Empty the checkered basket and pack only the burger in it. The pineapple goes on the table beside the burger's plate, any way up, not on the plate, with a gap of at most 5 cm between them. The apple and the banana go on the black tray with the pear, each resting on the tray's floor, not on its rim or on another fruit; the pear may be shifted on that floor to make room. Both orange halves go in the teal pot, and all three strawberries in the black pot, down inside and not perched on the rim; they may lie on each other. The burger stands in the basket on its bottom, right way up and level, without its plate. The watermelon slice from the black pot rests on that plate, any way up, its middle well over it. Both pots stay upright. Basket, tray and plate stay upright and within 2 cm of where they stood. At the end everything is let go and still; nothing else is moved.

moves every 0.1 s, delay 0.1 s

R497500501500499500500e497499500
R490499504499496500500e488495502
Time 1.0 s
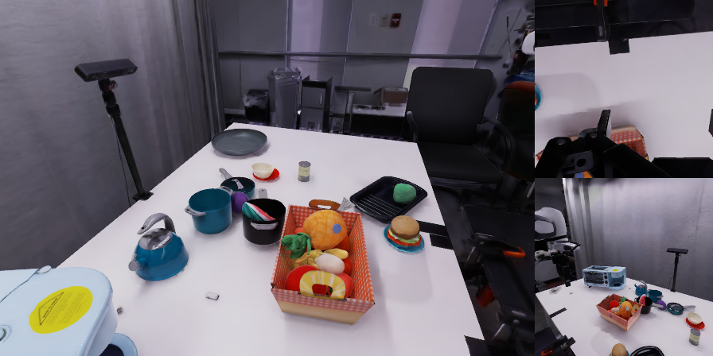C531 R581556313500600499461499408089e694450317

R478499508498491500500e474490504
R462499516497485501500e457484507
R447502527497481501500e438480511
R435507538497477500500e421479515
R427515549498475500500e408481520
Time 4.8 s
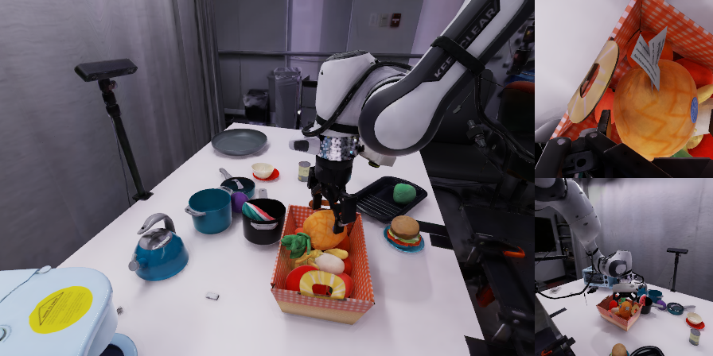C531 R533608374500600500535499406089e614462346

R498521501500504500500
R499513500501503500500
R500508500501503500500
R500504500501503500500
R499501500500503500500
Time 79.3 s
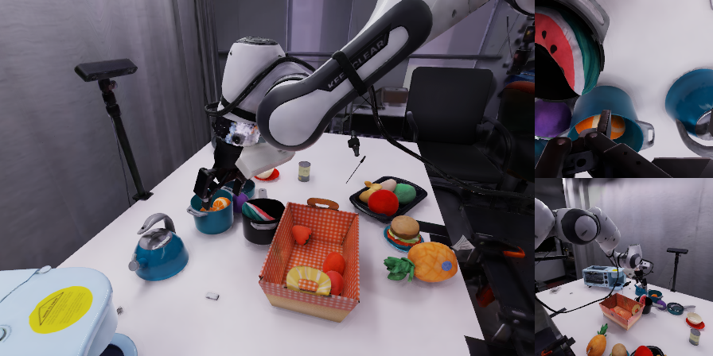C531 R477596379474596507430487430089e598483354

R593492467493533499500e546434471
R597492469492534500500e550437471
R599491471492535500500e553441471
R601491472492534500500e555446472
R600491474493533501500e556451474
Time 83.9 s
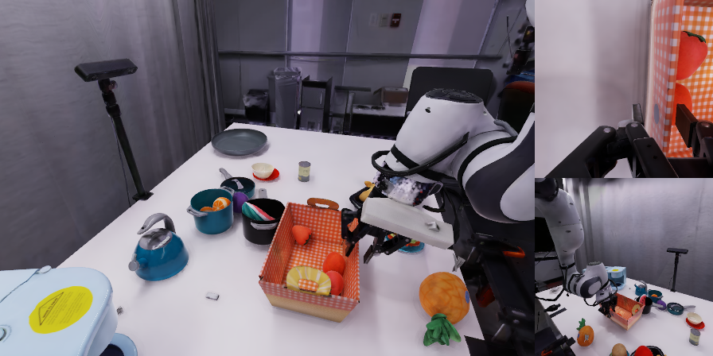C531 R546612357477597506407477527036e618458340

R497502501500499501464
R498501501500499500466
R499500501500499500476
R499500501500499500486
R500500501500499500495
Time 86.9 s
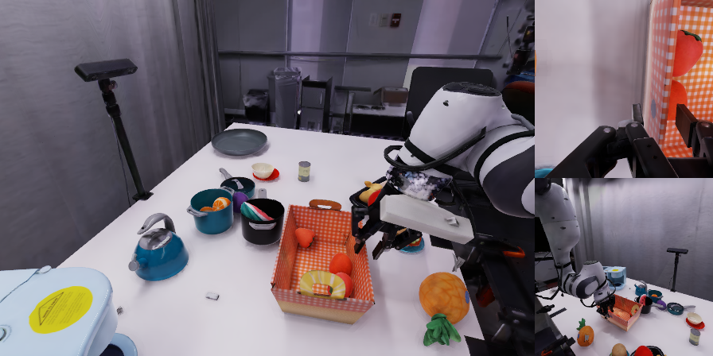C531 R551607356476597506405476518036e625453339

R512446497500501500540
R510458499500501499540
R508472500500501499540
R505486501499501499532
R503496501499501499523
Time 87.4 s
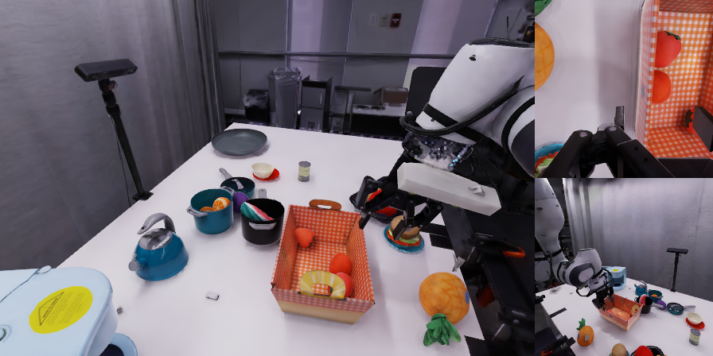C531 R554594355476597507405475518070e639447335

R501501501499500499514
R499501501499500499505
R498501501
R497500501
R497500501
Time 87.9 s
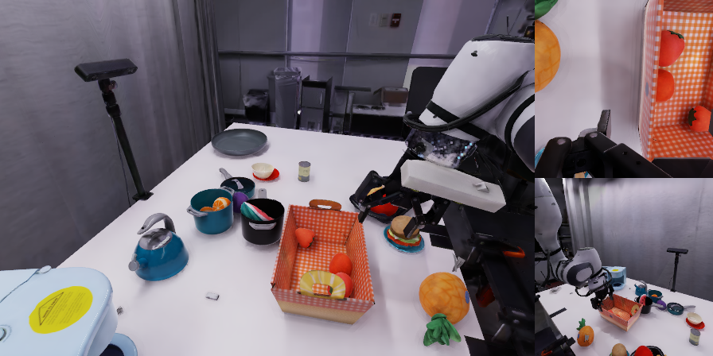C531 R555594355477597506405476519089e641446335

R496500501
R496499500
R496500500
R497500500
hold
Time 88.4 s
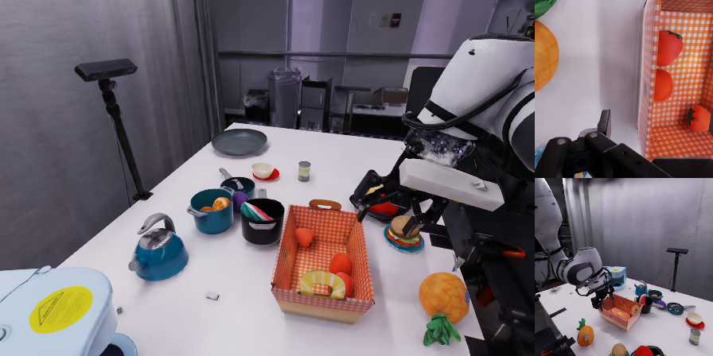C531 R554593355477597506405476519089e641446334

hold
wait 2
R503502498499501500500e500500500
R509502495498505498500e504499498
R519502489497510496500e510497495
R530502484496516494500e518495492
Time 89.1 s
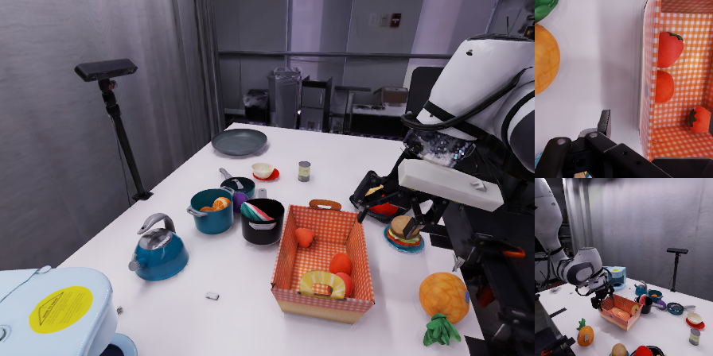C531 R556594354479598505405478522089e641446334

R541501478495522493500e527493489
R550499473495526492500e537491487
R557497471495528492500e545490486
R560495472496529492500e549491487
R559494475497528492500e551492490
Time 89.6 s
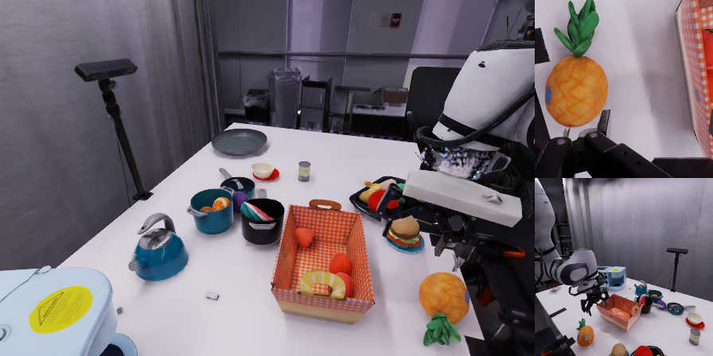C531 R570598345492600501414493551089e646445332

R554494478498526493500e549493492
R545494483499522495500e543495495
R533494488500516497500e535497497
R522495493501510499500e527498498
R513495497501506501500
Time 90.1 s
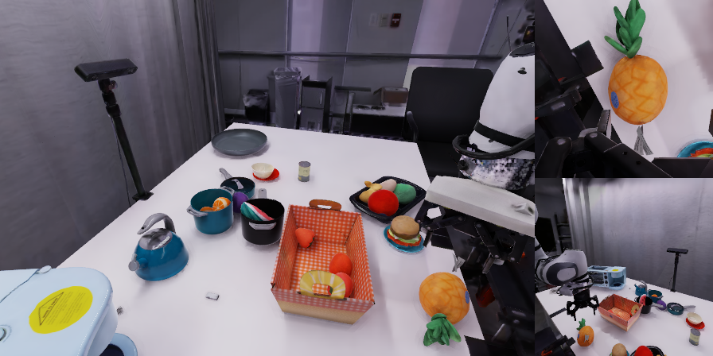C531 R584598339501600499429502570089e655443329

R509496499501503501500
R507496500
R506496499
R506496499
R505496499
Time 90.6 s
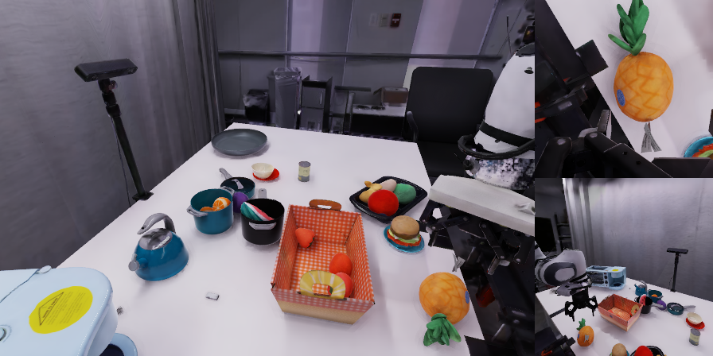C531 R585597339501600499430502572089e658443329

R504496499
R502497500
hold
hold
hold
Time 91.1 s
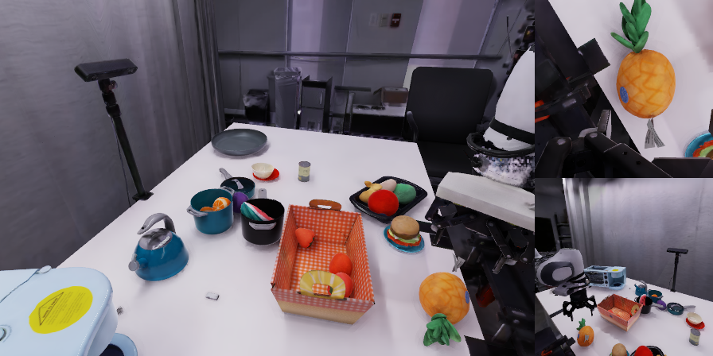C531 R586596338500600500431500572089e660443329

R499502500
R499502500
R499502500
R499502500
R499502500
R499502500
R499502500
R496515500500500497500
R493528500499500495500
R492541499499500493500
R490550499499500493500
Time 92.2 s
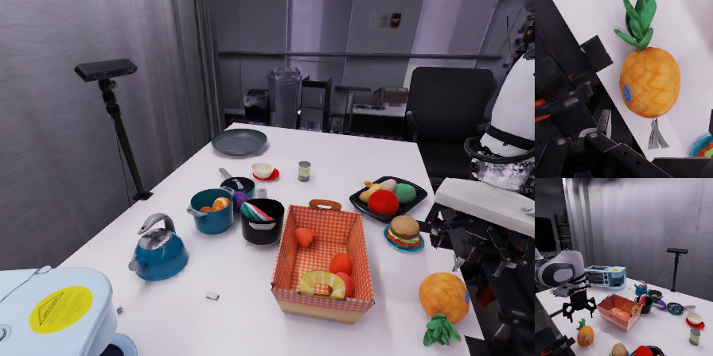C531 R587600338504600499431503572089e653444330

R490555499499500493500
R491557499500500495500
R493555499
R493542499
R495534500
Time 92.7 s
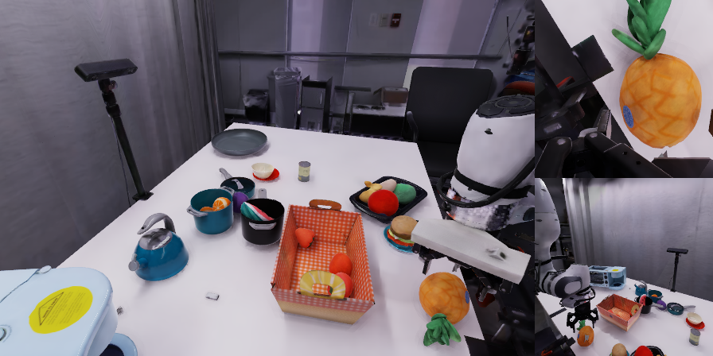C531 R587618338512599499431509572089e630450333

R495528500
R495519500
R498513499
R499508498
R499506498
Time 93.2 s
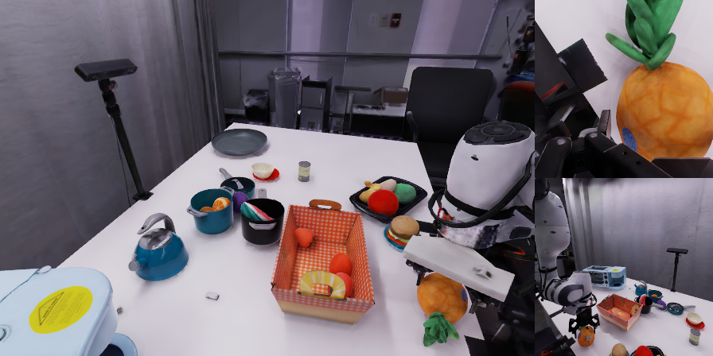C531 R587624338512599499431509572089e621455334

R499504498
R499504499
R500504499
R500504499
R501502499500500500460
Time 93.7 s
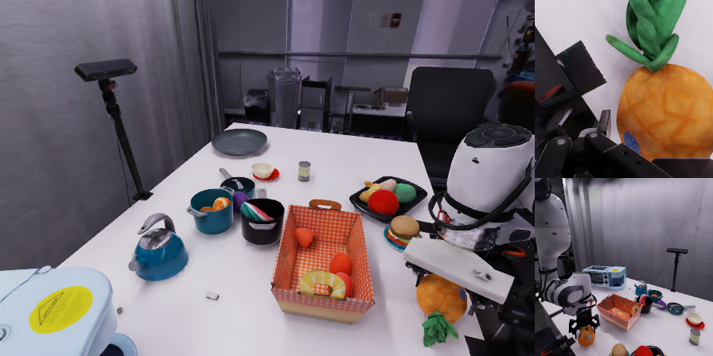C531 R586625338511599499431508572089e619456334

R501501499500500500460
R502500499500500500460
R505500497499500499460
R505500497499500499460
R506499498499500499460
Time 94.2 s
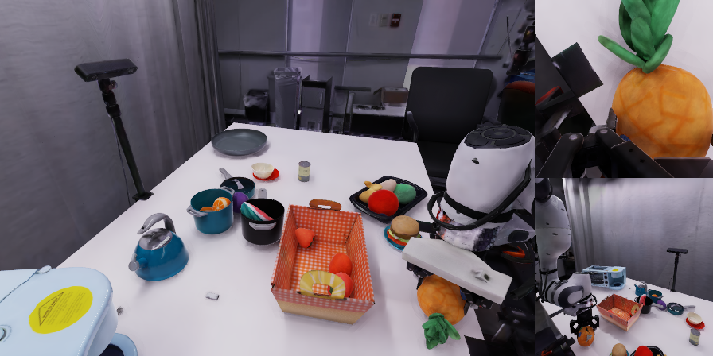C531 R586625338510600499431507572077e619456334

R507493498
R508487498
R506482498
R503476499
R501477501
R499480503
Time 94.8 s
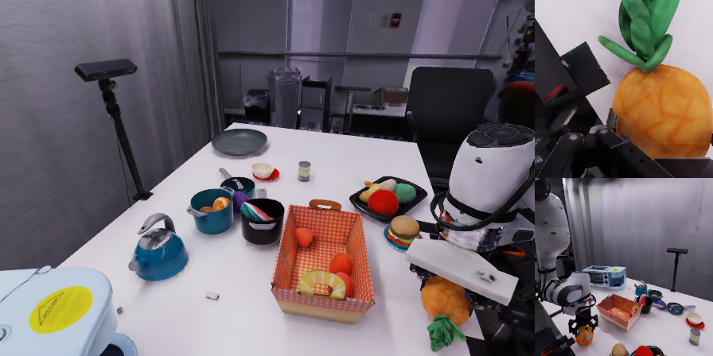C531 R587623337512599499430509571077e621455334

R499483504
R499485505
R499487505
R498487505
R497488504
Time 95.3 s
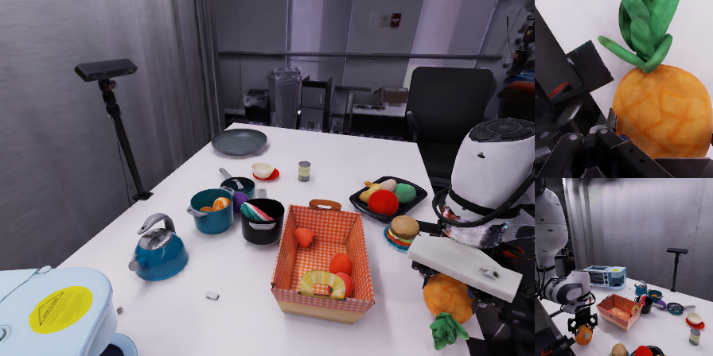C531 R587621337512599498431509572077e624453334

R498490503
R499494501
R500498500
hold
R500502500
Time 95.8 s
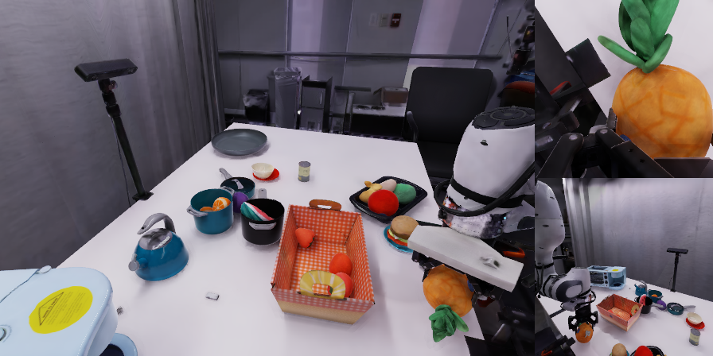C531 R587618338510599499432508572077e627451334

R499503500
R499503500
R499503500
R499503500
R499503500
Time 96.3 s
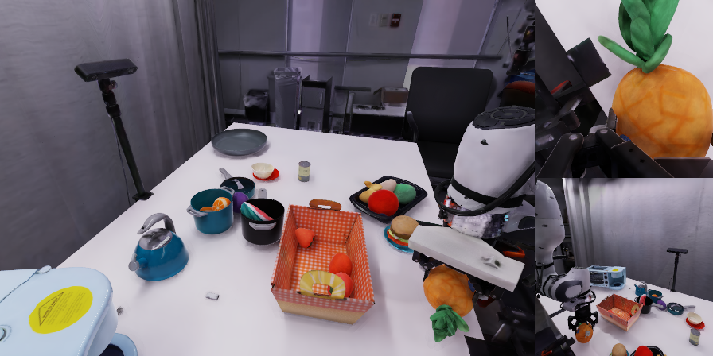C531 R587618338510599498431508572077e627451334

R499503500
R499502500
R498502500
R498501500
R497501500
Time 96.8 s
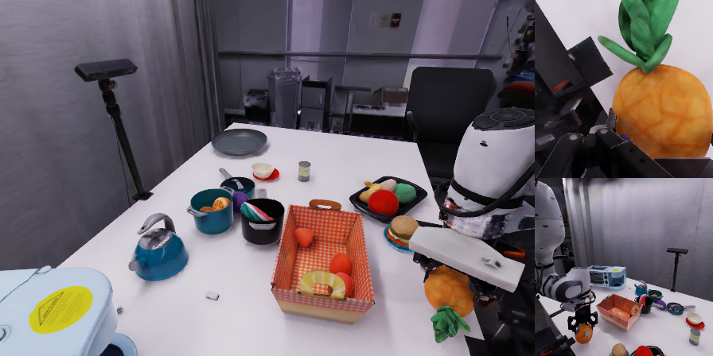C531 R587619338511599498431509572077e627452334

R497501500
R497500500
R498500500
hold
hold
hold
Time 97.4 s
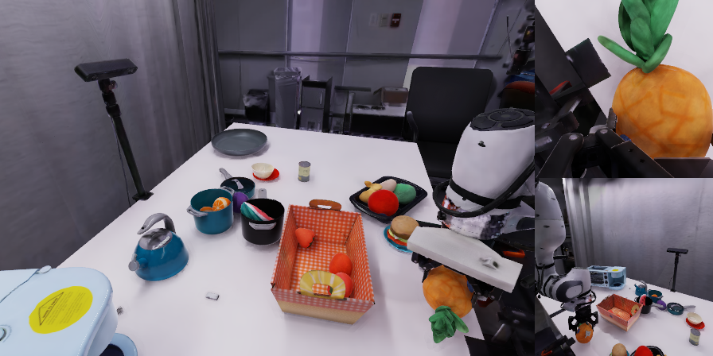C531 R587619338511599498431509572077e627452334

hold
R499500503500495501490
R498500506500490501490
R497499511500484502490
R496499516500479502490
R496498520500475502490
R496498522499474502490
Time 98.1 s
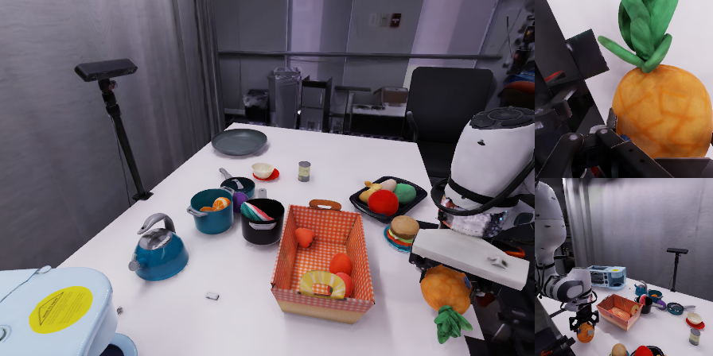C531 R586618340510600499419508557077e627452335

R496498522499473502490
R496498522499473503490
R496498520499473503490
R496498518499472503490
R496498517499472502490
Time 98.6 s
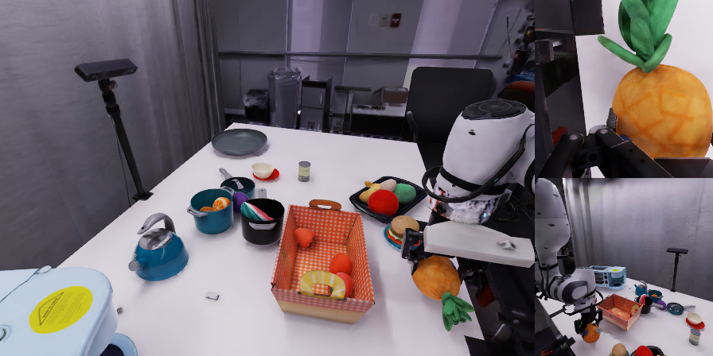C531 R584618347507600501405507531077e628452338

R496499516499472502490
R495499516499472502490
R496499515499472502490
R496500514499472503490
R496500514499473503490
